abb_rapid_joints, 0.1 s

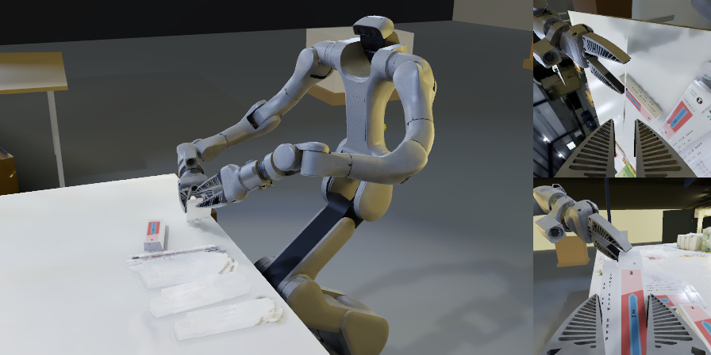R joints -69 -38 -20 -69 34 6 64, 328 -94 94, 39 91 -17, 91 -40 -6, 72. L joints 51 36 26 -86 64 -57 -24, 368 -12 155, 40 -77 -49, 17 59 -79, 29. Base. Camera 1161 1427 816, -55 -76 -34, -81 58 0
T_ROB_R: MoveAbsJ [-68.8,-37.6,-19.8,-69.1,34.0,5.7,63.6], vmax, fine, tool0;
T_ROB_R: g_MoveTo 72.3;
T_ROB_L: MoveAbsJ [50.6,35.8,26.3,-86.5,63.8,-56.7,-24.2], vmax, fine, tool0;
T_ROB_L: g_MoveTo 29.3;
Set_base [0.0,0.0,0.0];

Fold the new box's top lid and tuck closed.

T_ROB_R: MoveAbsJ [-68.1,-39.2,-22.7,-69.0,35.9,6.7,62.6], vmax, fine, tool0;
T_ROB_R: g_MoveTo 69.4;
T_ROB_L: MoveAbsJ [49.5,34.9,27.1,-86.3,64.3,-56.4,-25.6], vmax, fine, tool0;
T_ROB_L: g_MoveTo 0.0;
Set_base [-0.2,-0.1,0.0];
